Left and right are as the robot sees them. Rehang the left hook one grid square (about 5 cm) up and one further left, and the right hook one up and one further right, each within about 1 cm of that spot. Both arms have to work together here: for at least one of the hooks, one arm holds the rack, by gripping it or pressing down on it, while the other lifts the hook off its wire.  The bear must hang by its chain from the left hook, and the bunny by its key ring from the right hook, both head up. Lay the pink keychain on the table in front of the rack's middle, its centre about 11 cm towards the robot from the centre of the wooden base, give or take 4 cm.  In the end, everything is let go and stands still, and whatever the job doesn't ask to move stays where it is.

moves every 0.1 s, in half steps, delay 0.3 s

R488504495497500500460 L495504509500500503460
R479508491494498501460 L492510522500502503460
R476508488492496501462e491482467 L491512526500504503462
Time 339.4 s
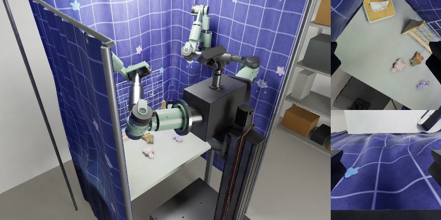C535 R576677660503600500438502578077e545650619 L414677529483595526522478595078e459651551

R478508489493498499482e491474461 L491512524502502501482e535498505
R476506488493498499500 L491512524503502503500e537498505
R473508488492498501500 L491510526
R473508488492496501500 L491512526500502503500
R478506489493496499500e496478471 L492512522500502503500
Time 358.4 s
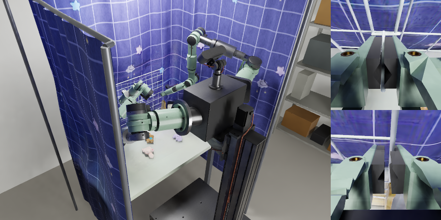C535 R501752671447560560574498567005e550624618 L431731608458572556578497562003e428718514

R500500500500500500525 L500500500500498500528
R500500500500502500522 L500500500500500500524
R500500500500502500506 L500500500500500500507
hold
hold
hold
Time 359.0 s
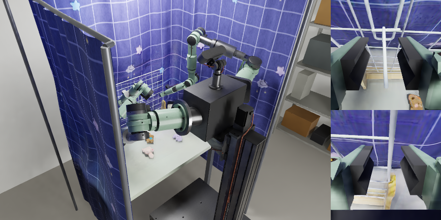C535 R501752671447560560574497567029e550623618 L431732608458572555578498562029e429718514

R518474478 L522470474506500505500
R537450455 L542440449512498510500
R540438448 L551432441515498513500
R540438448 L551432441515500513500e543512517
R523462469 L531460466509500508500e532512511
R504488493 L510492490
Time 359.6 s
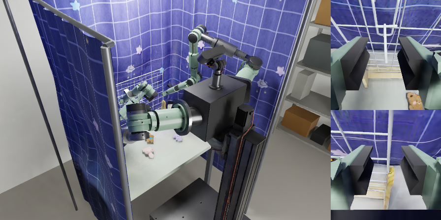C535 R506746665448560560574497567029e551618615 L437724601454567559578498563029e431718515

hold
hold
hold
hold
R492498494e499502502
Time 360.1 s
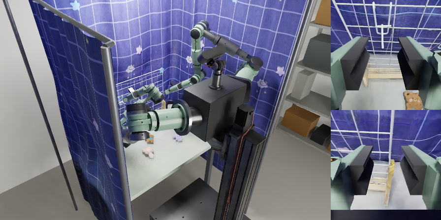C535 R510740659447560560574497567029e553611610 L443717595452561563578497563029e436720517

R470490480503498503500e497502500
R447480464507498504500e494506501
R437472451510500503500e496506502
R437470441509502502500e495506503
R449472440505506497500e496504505
R466476441502508494500e496504505
R480482445500508490500e496504505
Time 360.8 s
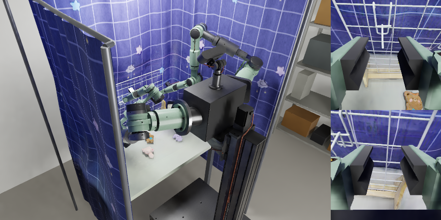C535 R499735651446555563573494568029e553611610 L443717595452561563578497563029e436720517

R492488457499508489500e499504504
R498494475498506493500e500502503
R500500490e499500502
hold
hold
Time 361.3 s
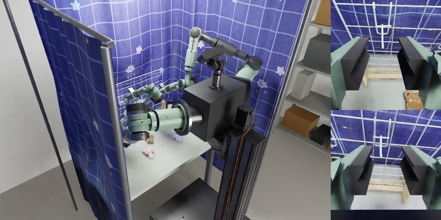C535 R492730638454558567576487563029e552613611 L443717595452561563578497563029e436720517

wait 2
R494506508497500497500
R486512514495498496500
R485516519493500496500
R486516517493500496500
R487514515495500496500
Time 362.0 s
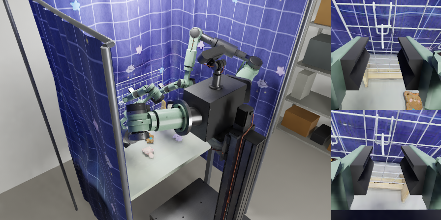C535 R491731638455560567576486563029e552613612 L443717595452561563578497563029e436720517

R487514513495500496500
R488514511495500496500
R490512512495500496500
R492508509
R494508508
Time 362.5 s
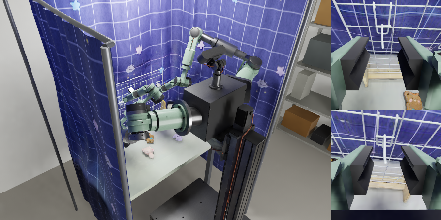C535 R487734642457565563575486565029e553614617 L443717595452561563578497563029e436720517

R494510508
R494510508
R495508506
R496506505
R496506505
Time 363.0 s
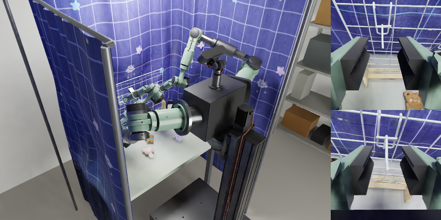C535 R485737644458566562575487565029e553616620 L443717595452561563578497563029e436720517

R496506505
R496506505
R496506505
R497504503
R497504503
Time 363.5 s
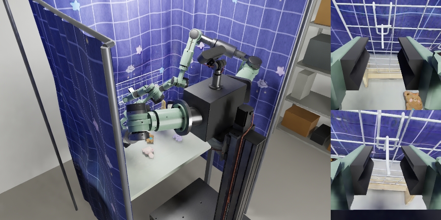C535 R484738645458566562575487565029e552618620 L443717595452561563578497563029e436720517

R497504503
R497504503
R497504503
R499504502
R499504502
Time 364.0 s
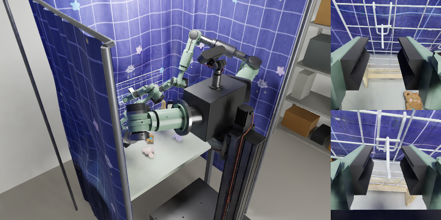C535 R483739646458566562575487565029e552619621 L443717595452561563578497563029e436720517

R497502503
R497502503
R497504503
R497504503
R499504502
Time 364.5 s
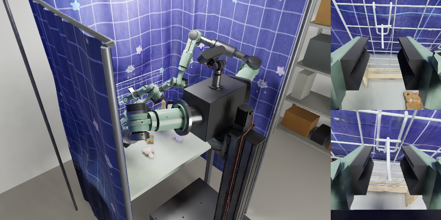C535 R483740647458566562575487565029e552620621 L443717595452561563578497563029e436720517

R499502502500500500471
R500500500500500500471
R500500500500500500481
hold
hold
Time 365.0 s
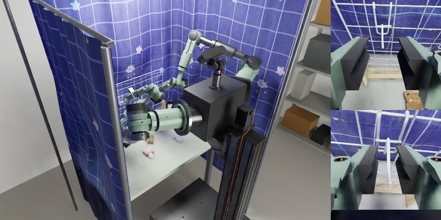C535 R482741648458566562575487565011e552620621 L443717595452561563578497563029e436720517

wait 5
R500490500
R500480500
R501478498
R502478494
R509484486498500499497
R514492480
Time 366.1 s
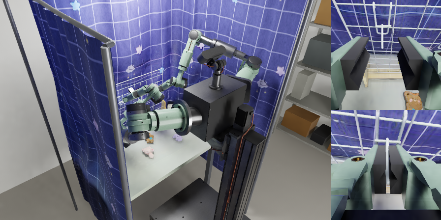C535 R482739648458566562575486565003e552619621 L443717595452561563578497563029e436720517

R522482492497500497497
R528468507495500496497
R529458521494500498497
R531456525
R531456528497500497497
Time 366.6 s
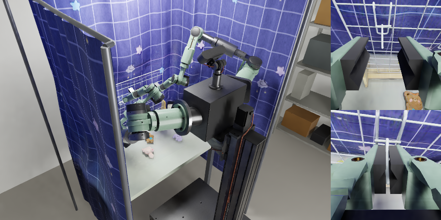C535 R486735645459568561575486565003e556613621 L443717595452561563578497563029e436720517

R530458527495500496497
R517474517
R503490505
hold
hold
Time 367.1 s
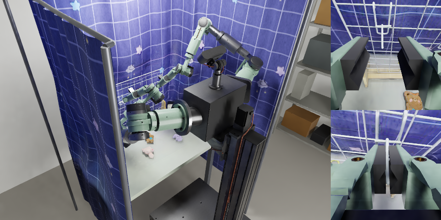C535 R494724652461572558574487566003e566603628 L443717595452561563578497563029e436720517

hold
R496500505
R492500509502502501497
R491500511
R495500506
R496502505
R495504506
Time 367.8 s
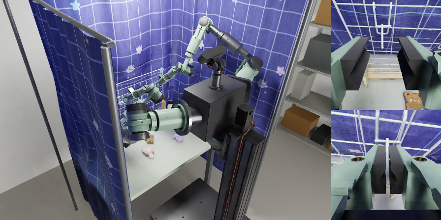C535 R493724653461571558575487565003e567602628 L443717595452561563578497563029e436720517

R495504509
R498504506
R500504503
R502506501
R502506501
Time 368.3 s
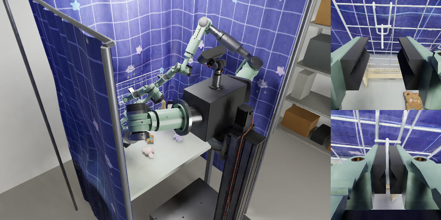C535 R492724654461571558575487565003e566603629 L443717595452561563578497563029e436720517

R502506501
R502504501
R502504501
R502504501
R500504500
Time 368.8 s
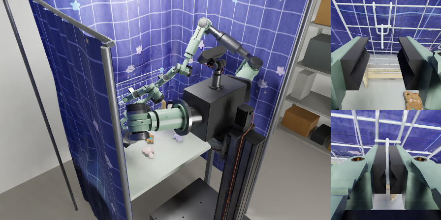C535 R492726655461571558575487565003e566604629 L443717595452561563578497563029e436720517

R500504500
R501504498
R501504498
R500504500
R500506500
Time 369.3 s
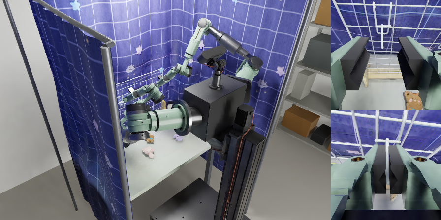C535 R492726655461571558575487565003e566604630 L443717595452561563578497563029e436720517

R502506501
R503504500
hold
hold
hold
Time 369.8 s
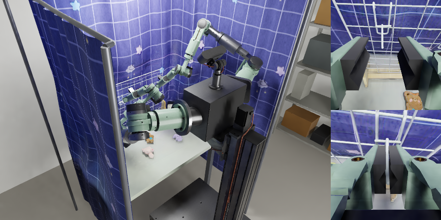C535 R493728655461571558575487565003e565605630 L443717595452561563578497563029e436720517

hold
R500500500500500500527
R500500500500500500527
R500500500500500500523
R500500500500500500506
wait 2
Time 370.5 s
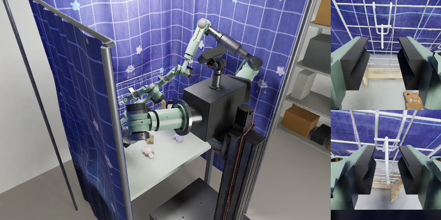C535 R493728655461571559575487565026e565605630 L443717595452561563578497563029e436720517

hold
R514478480500500500540
R527456458500500500540
R531446450500500500537
R532446451500500500517
R517468473502500501506
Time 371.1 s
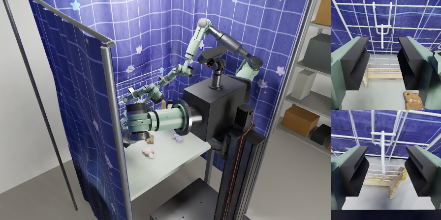C535 R496726652462572559575487565048e566603629 L443717595452561563578497563029e436720517

R504490493
hold
hold
hold
R504526495494502498500e490512502
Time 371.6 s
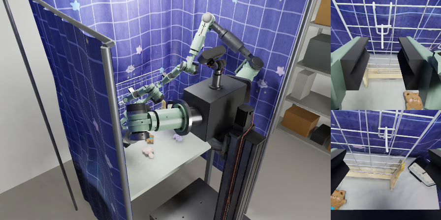C535 R500717644461571559575487565074e569596624 L443717595452561563578497563029e436720517

R517594480482510493500e462544505
R536674457469522490500e430590507
R561734429460530485500e409630503
R587758401457534480500e410654496
R605750382457536477500e422662488
R609718374460536480500e440652482
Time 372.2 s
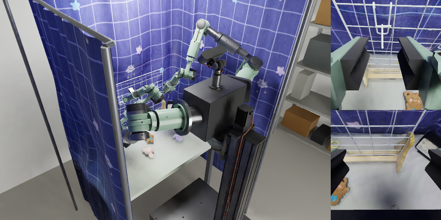C535 R505742638471581550582494557074e561608624 L443717595452561563578497563029e436720517

R594666389470528483500e460624480
R563598427483516489500e479580485
R527538470493506496500e492532494
R505508494
hold
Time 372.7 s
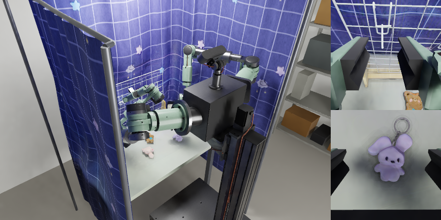C535 R529796610497597525595495532074e545643621 L443717595452561563578497563029e436720517

hold
hold
R500510503
R502522504501498498500
R503530503
R504530501500496500500e503538518
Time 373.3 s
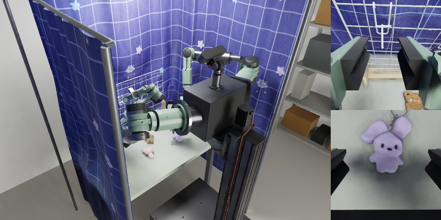C535 R531799608498597523595495531074e544647621 L443717595452561563578497563029e436720517

R504528501e507538524
R505526504
R502526501500498500500
R502528501
R502530501
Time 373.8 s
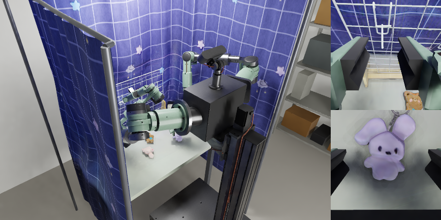C535 R532806609498597524594494533074e544655623 L443717595452561563578497563029e436720517

R502530501e507538516
R502530501e509538518
R502528501
R502514501
hold
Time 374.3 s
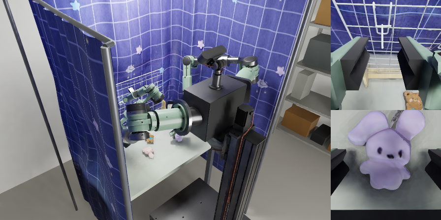C535 R532813610497597524594494534074e544662624 L443717595452561563578497563029e436720517

R500500500500500500462
R500500500500500500462
R500500500500500500470
R500500500500500500489
R500500500500500500489
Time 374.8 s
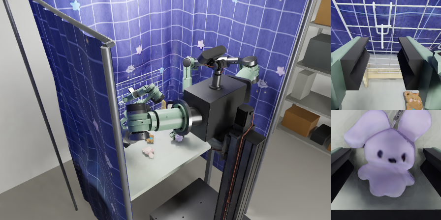C535 R531816610497597524594495533057e545665625 L443717595452561563578497563029e436720517

R500500500500500500489
R500454500
R497408500
R484392510513494506490
R478396518524492512490e493428474
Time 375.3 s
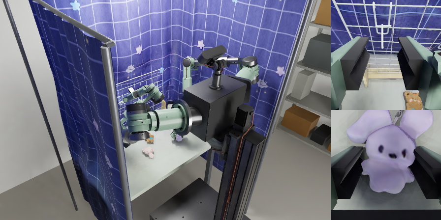C535 R532814610498597524594494533047e545663625 L443717595452561563578497563029e436720517

R476414517530488514490e489454463
R473428520531486515490
R472436516533486514490
R472438518533486514490
R473438517531486515490e488508461
